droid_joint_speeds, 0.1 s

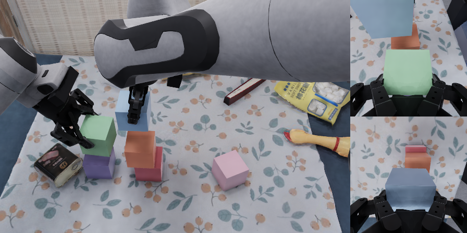R joints 30 6 9 -121 11 133 76, 443 139 242, 0 20 -98, -100 -1 0, 65. L joints 1 -1 15 -142 -40 119 92, 420 246 169, -5 -60 -80, -100 8 0, 65. Camera -56 23 804, 65 3 -76, 6 -100 1

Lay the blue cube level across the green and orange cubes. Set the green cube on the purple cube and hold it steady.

[0.06, 0.02, 0.05, 0.05, -0.03, -0.01, 0.13, 0.71, -0.01, 0.03, -0.01, -0.06, -0.10, 0.12, -0.06, 0.71]
